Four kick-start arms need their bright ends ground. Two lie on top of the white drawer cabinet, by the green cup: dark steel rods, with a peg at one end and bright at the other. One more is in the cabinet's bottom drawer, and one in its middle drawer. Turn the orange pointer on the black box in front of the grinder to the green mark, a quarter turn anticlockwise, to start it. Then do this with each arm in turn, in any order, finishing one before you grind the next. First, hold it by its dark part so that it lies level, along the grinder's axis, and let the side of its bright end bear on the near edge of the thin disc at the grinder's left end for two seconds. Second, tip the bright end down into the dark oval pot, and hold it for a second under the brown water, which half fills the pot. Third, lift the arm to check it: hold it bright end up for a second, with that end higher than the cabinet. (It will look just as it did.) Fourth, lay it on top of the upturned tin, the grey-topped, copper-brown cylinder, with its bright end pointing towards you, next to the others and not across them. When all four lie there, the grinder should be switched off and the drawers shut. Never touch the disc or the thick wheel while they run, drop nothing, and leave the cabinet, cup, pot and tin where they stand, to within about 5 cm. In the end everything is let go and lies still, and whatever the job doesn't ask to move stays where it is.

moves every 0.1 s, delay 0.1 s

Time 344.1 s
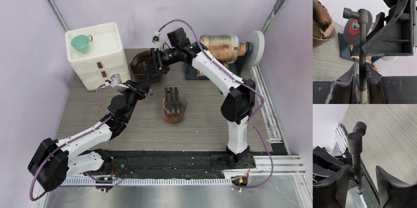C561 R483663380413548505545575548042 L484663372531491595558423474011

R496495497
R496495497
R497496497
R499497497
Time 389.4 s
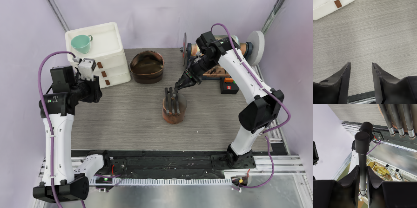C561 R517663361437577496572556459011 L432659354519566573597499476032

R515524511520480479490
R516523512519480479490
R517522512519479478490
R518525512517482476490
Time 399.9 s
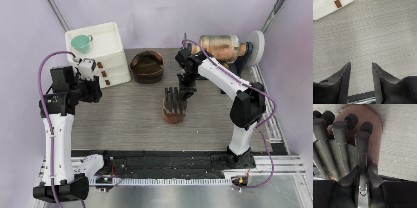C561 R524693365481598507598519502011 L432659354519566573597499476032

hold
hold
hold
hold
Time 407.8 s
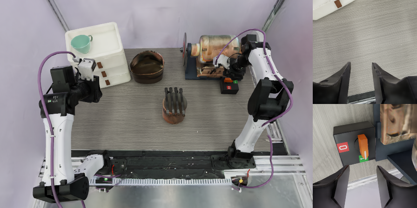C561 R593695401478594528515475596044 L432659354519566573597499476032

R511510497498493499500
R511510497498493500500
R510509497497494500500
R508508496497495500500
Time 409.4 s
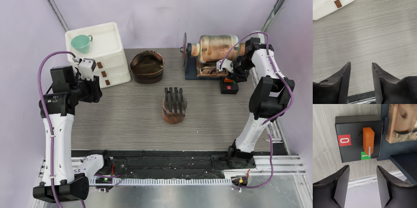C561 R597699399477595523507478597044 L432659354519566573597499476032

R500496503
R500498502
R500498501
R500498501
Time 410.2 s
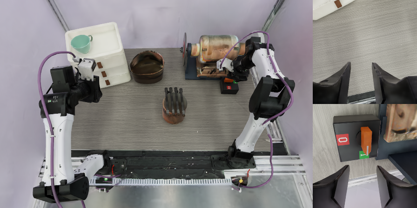C561 R597698400477594524507477597044 L432659354519566573597499476032

hold
hold
hold
hold
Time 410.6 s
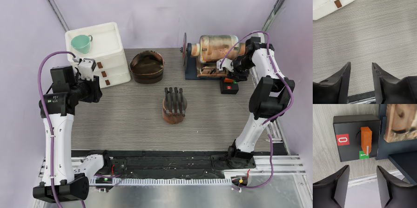C561 R597698400477594524507477597044 L432659354519566573597499476032

hold
hold
hold
hold
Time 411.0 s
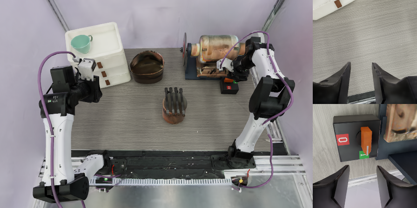C561 R597698400477594524507477597044 L432659354519566573597499476032

hold
hold
hold
hold
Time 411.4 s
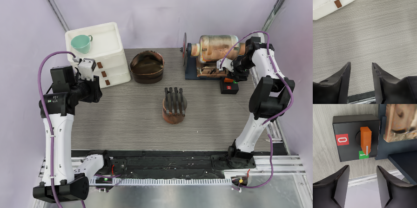C561 R597698400477594524507477597044 L432659354519566573597499476032

hold
hold
hold
hold
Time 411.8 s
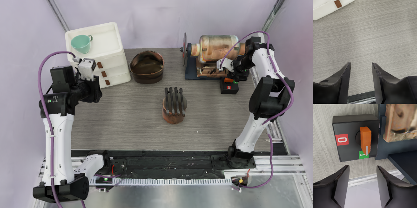C561 R597698400477594524507477597044 L432659354519566573597499476032

hold
hold
hold
hold
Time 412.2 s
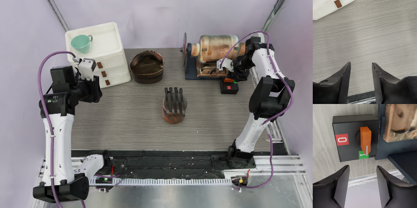C561 R597698400477594524507477597044 L432659354519566573597499476032

hold
hold
hold
hold
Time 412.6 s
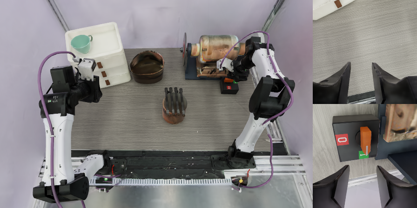C561 R597698400477594524507477597044 L432659354519566573597499476032

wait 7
R495507504
R490513507501500500500
R490513507
R488520505
R488525502
R490525499497499500500
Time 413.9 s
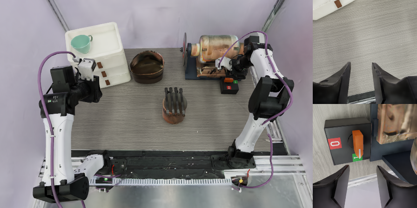C561 R595699403477593528508473596044 L432659354519566573597499476032

R493525499497499500500
R495526499496499500500
R495527498496500500500
R495525497495500500500
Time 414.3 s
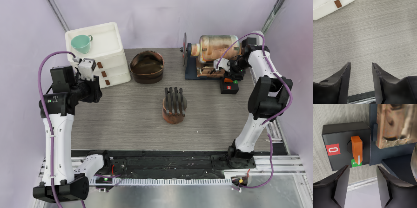C561 R594700404477593530508471595044 L432659354519566573597499476032

R495528496494499500500
R496528496494499500500
R496531496493499500500
R496532495493499500500
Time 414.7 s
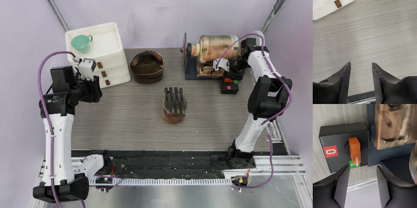C561 R594701405477592531508470595044 L432659354519566573597499476032

R496532494493499500500
R496531493492499500500
R496529493492499500500
R496527493493499500500
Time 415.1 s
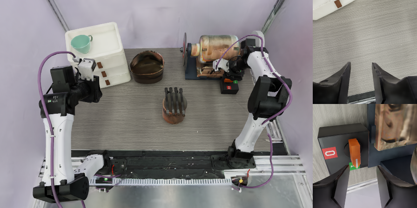C561 R594702405477592531508470595044 L432659354519566573597499476032

R496527493493499500500
R496524493493499500500
R498516495495500500500
R500505498
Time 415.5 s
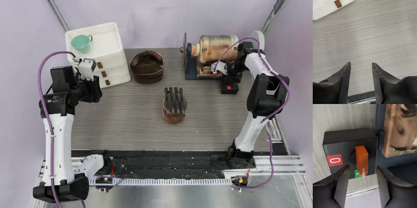C561 R593709404477594525507476597044 L432659354519566573597499476032

hold
R500498499
R500498500
R500498500
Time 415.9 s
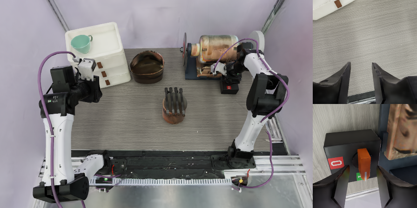C561 R593709404477594524507477597044 L432659354519566573597499476032

R500497500
R500497500
R500497500
R500498500
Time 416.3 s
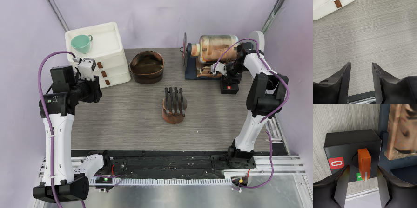C561 R593709404477594524507477597044 L432659354519566573597499476032

R500498500
R500498500
R500498500
R500498500
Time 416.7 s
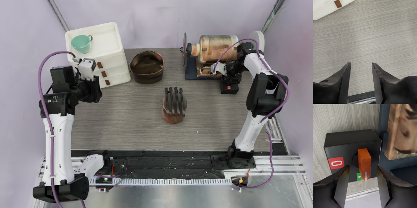C561 R593709404477594524507477597044 L432659354519566573597499476032

R500498500
R500498500
R500498500
R500498500
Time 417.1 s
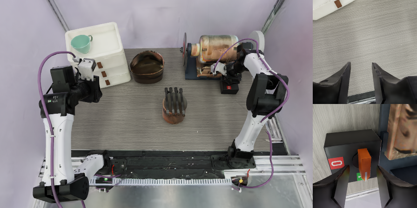C561 R593709404477594524507477597044 L432659354519566573597499476032

R500498500
R500498500
R500498500501500500460
R500498500501500500460
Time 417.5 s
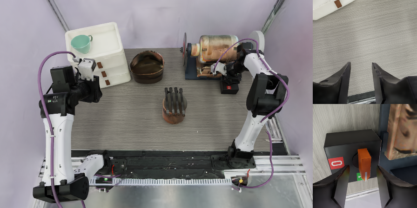C561 R593709404477594524507477597032 L432659354519566573597499476032

R500498500501500500469
R500499498499499500485
R500499498499499500484
R500499498499499500484
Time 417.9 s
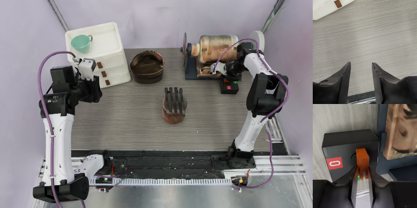C561 R593709404477594525508476597017 L432659354519566573597499476032

R500499498
R500499498
R499499499501505506490
R499498500502511511490
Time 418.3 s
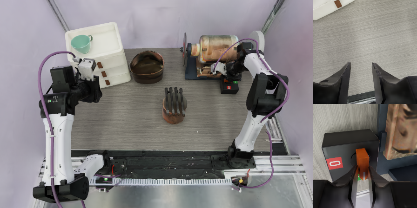C561 R593709404477594525508476597017 L432659354519566573597499476032

R498498502504517516490
R496497503505521521490
R496497504506525524490
R496497506506526524490
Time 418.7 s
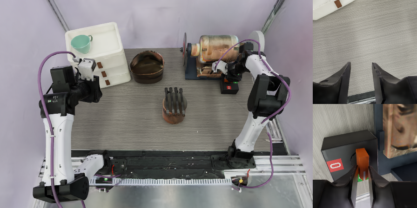C561 R593709404472590532523474594017 L432659354519566573597499476032

R496497506507526524490
R497498507507526523490
R497498507506527522490
R498498508506527522490
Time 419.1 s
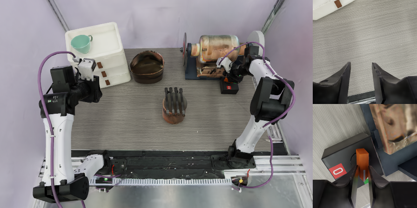C561 R593708404467583545547474584017 L432659354519566573597499476032

R499499508505527521490
R499499509506527521490
R500500509506527520490
R501500509506528519490
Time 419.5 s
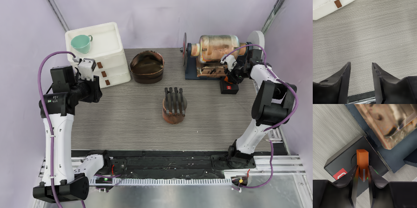C561 R593707404468576556569478569016 L432659354519566573597499476032

R501500509506528518490
R502501509506529517490
R503502509506529515490
R504502509506530514490
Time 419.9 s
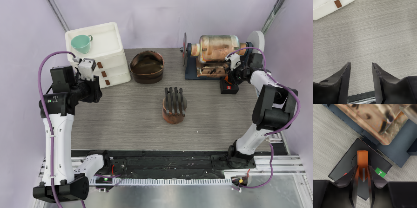C561 R593707404473569567585485550015 L432659354519566573597499476032

R506503508505531512490
R507504508504532511490
R507504508504532510490
R508505507504533509490
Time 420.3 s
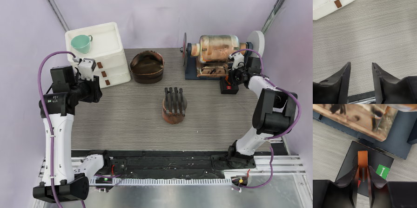C561 R593707404484565574596492527015 L432659354519566573597499476032

R509505507504533508490
R509505506504534507490
R508505506503532506490
R507506506503531506490
